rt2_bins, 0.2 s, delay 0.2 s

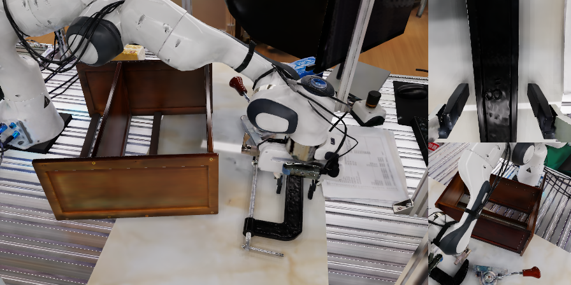R 770 -107 15, -2 1 -100, 100 -1 -2, 71. Camera 695 -801 782, -14 73 -67, 98 19 0

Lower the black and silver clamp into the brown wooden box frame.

0 128 128 128 128 128 128 191
